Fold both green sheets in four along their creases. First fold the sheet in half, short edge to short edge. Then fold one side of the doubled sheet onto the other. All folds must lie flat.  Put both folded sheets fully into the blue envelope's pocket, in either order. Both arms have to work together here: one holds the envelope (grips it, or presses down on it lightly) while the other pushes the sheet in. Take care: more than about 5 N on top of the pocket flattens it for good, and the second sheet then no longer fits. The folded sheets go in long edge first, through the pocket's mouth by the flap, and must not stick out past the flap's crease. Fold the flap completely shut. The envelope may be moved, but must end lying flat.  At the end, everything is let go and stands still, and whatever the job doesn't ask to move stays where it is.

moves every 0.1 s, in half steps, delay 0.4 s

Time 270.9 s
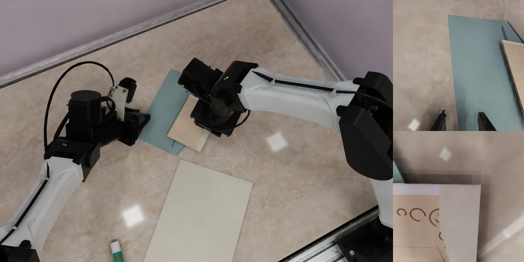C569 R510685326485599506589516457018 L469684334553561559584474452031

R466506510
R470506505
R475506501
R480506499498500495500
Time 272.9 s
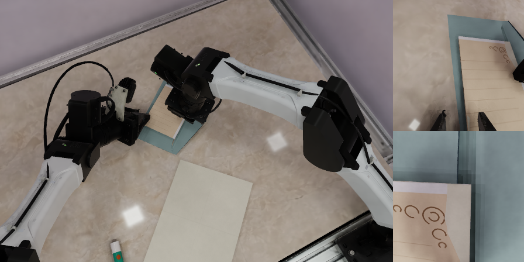C569 R494684334483598507588518457012 L469684334552561559584474452031

R491502496
R490500497
R490500497
R492500498
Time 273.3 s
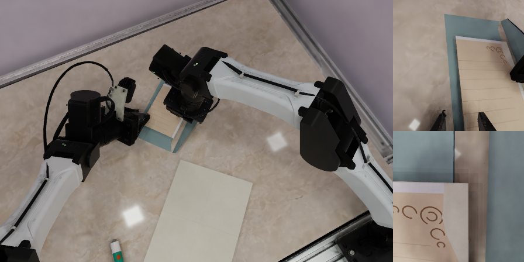C569 R494685334483598507588518457012 L468684334552561559584474452031

R495500497
R496500498
hold
hold
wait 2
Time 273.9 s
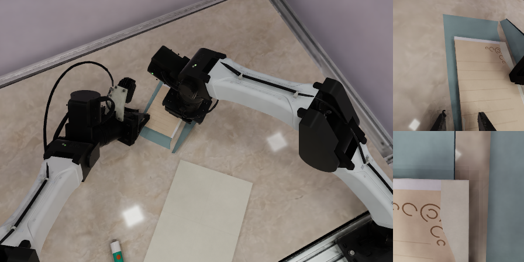C569 R493685334483598507588519457012 L468684334552562559584474452031

hold
hold
hold
R504502500
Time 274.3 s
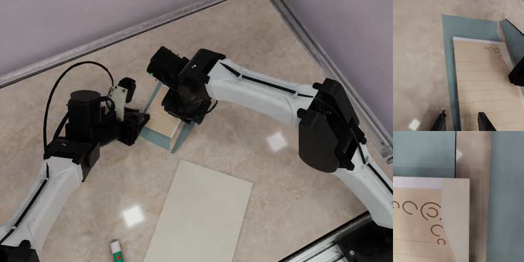C569 R492685334482598508589519458012 L468684334552562559584474452031

R504502500
R505502498
R505502498
R507496499
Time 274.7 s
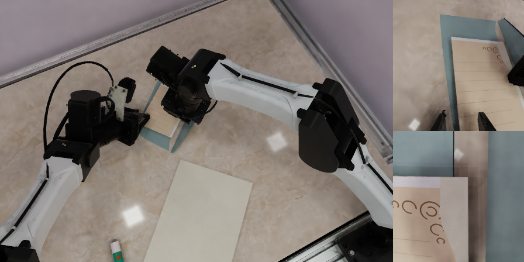C569 R492685334481598508588520458012 L468684334552562559584474452031

R508490497
R511484496
R512480495
R513466496500502500500
R514454494
R516442495503502504500 L500482500
R517428493 L500460500
R514400494508500515500 L498442499
R507376499513500527500 L497422501
R519392485519488525500 L497404501
R520412479522476522500 L497386505
R522442475526466515500 L509386482511512505500
R522464471526460511500 L523390458516524513500
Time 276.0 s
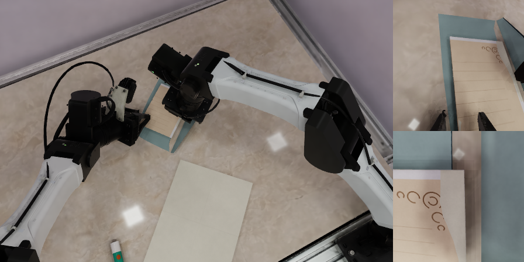C569 R493681333480598509588522458012 L469684333553562558584474452031

R513474478523464507500 L527406451515526514500
R514470480525464508500 L532428436513532518506
R515460483527464509500 L533450429512536522506
R517460484525468508500 L523468433508532520500
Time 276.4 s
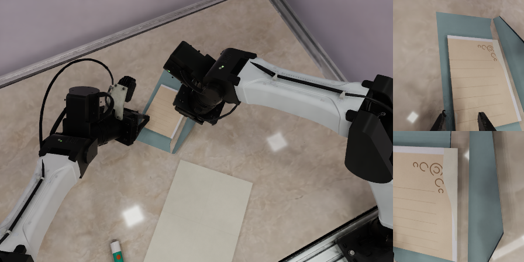C569 R498672329472595513589531467012 L469680331553565554583473451031

R520458483527466509506 L523468429509534522505
R518460482529464510506 L526460426512536522505
R521468486526468506505 L522456435511532519500
R522468484527466505500 L526452430512534520505
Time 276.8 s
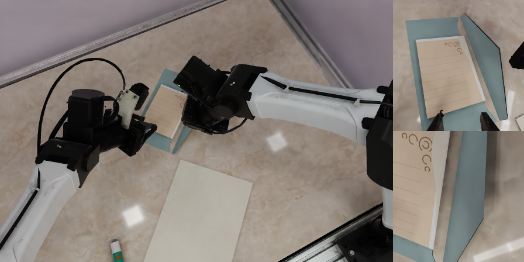C569 R501673323469594514593533483012 L475673321556568548576481438036

R518466482528466507500 L527452429513536522505
R522470484526468506500 L518462433510530521500
R523468480526468506506 L520466429509532522505
R520466483528466507506 L521468428510532525505
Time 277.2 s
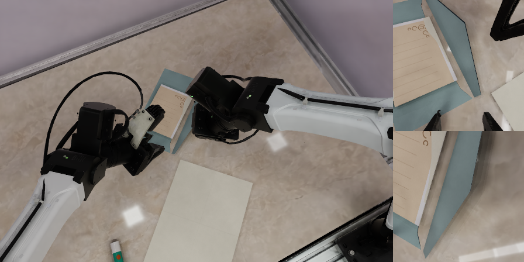C569 R505672319465592515593536499017 L480674310557573539566488426041

R519470485526470506500 L510474436509528522500
R521472481527466505500 L514472428508530524505
R522474479529464505500 L515470427510532525505
R522476484527468505500 L508472435508528524500
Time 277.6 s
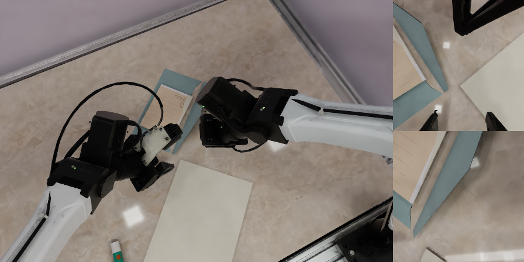C569 R508671314461591517592536516021 L486671299557576531553495415048

R523476480527468505507 L514474428510530525505
R521474481528466507507 L514476424509532527505
R520476483526470506505 L506480434508528524500
R523478480526468506500 L509478428507530526505
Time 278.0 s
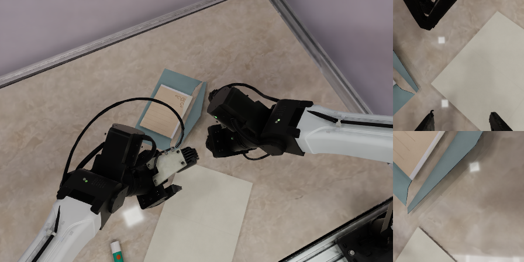C569 R512671310458589517588535532023 L491671288554581522538500407054

R522476479526466506500 L510478427507532526505
R521480481524468505500 L504480435507526526500
R521480477524466505507 L507480428507530526505
R520480474526464506507 L507480423506530528505
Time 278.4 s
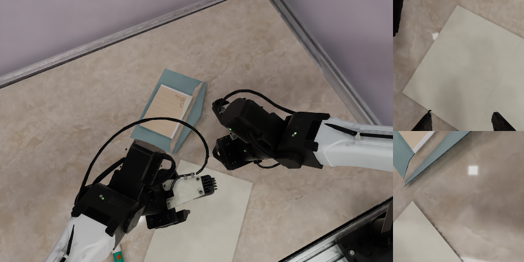C569 R516670305455587518582533547030 L496670277550585515521505402059

R519484476521468506500 L502482434505526525500
R520482474524466505500 L505480428507528526505
R520482474523464507500 L505480424506530528505
R517484475521468506500 L499482435507526526500
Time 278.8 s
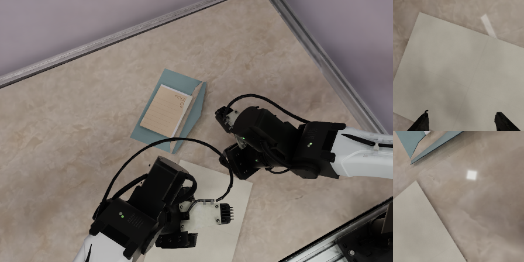C569 R520669302451585519574529560034 L501669267543590510504508400066

R521484472521466506506 L502480429507530526505
R519484471521464506506 L503480428507530526505
R518488473520466505500 L498478438507526526500
R518492473520468505500 L500482442508524524500
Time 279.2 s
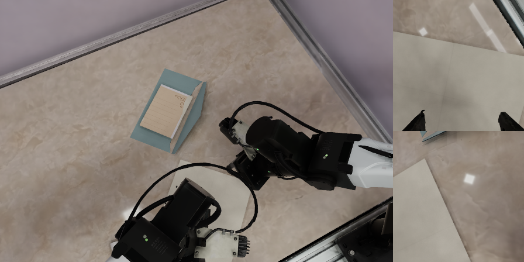C569 R524669297448584518565524573036 L506669256535593504487509401072

R514496476518470505500 L497482453507522521500
R513498478516474504500 L495482466509518518500
R508496484513478505500 L492480480509512513500
R503500490511486505500 L489488495508506511500
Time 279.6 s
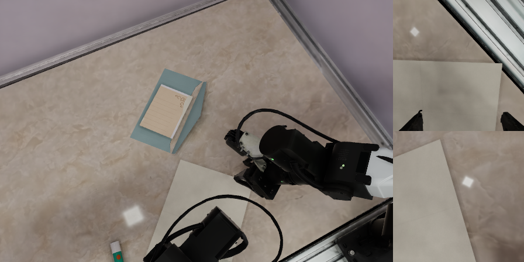C569 R527668293445582517553519582042 L510670244526597500470508405076

R500506496508490506500 L487494504508502506500
R499510497506492505500 L484500510506500505500
R497510501506494505500 L485506508506498505500
R496510500504496504500 L487510509504498504500
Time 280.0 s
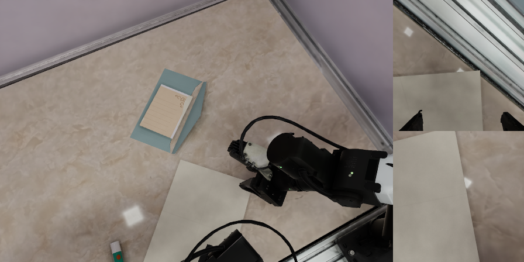C569 R529669290444581516545514588042 L512670237520598498460506409076

R497514501503496504500 L488512510504498504500
R500518500 L490514511505498503500
R500514500 L488512510505498503500
R500508500 L487512509504498504500
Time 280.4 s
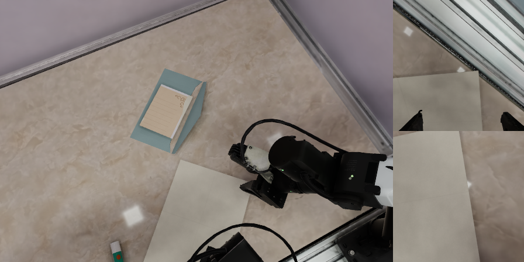C569 R530671290443580516543513589042 L512671236518598499459506409076

R499502502503496504500 L488504510504498504500
R499500502503496504500 L490500511504498504500
L488500510504498504500
L488500510504498504500
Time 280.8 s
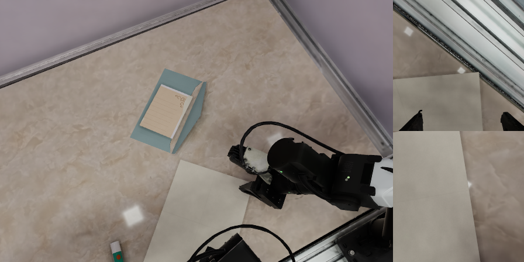C569 R529673290443580516543513590042 L511673236519598499459507409076

L490500511
L492500507
L494500504
hold
